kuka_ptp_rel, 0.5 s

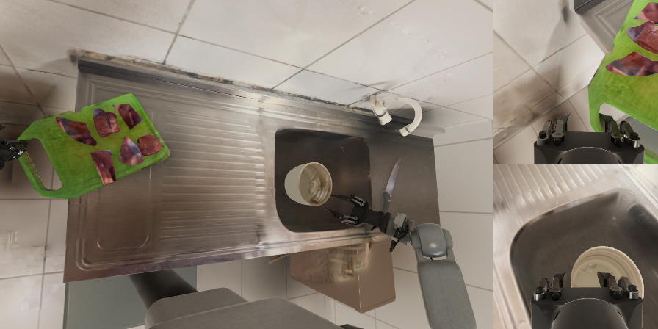R joints 21 -30 -70 99 29 4 -64, 264 -521 203, 32 37 -87, 88 -46 13, 53. L joints 104 30 -32 -105 -90 22 8, 419 369 145, 30 -20 -93, -56 -83 0, 49. Camera 286 223 903, 12 -49 -86, 0 -87 50

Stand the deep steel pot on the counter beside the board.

R: PTP_REL {A1 -0.63, A2 1.63, A3 -0.85, A4 -1.17, A5 -2.56, A6 2.22, A7 0.17}
R: GRIP(51.8)
L: PTP_REL {A1 -12.10, A2 -4.33, A3 10.11, A4 -0.79, A5 -4.95, A6 -0.61, A7 6.09}
L: GRIP(37.9)
